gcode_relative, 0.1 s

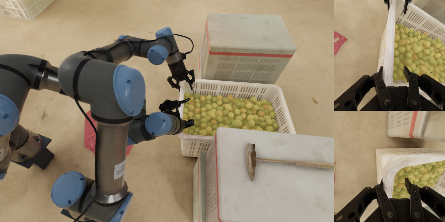R 672 -280 280, -4 -48 -87, 51 -76 40, 56. L 475 -384 283, 58 -3 -81, 51 -76 39, 56. Camera 42 -585 1073, 48 32 -82, 56 -83 0

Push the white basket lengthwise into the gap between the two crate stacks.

T1 G91 G1 X0.1 Y-1.0 Z0.8 A0.0 B0.0 C0.0 S56.4
T2 G91 G1 X-0.1 Y-0.8 Z0.9 A0.0 B0.0 C0.0 S56.2
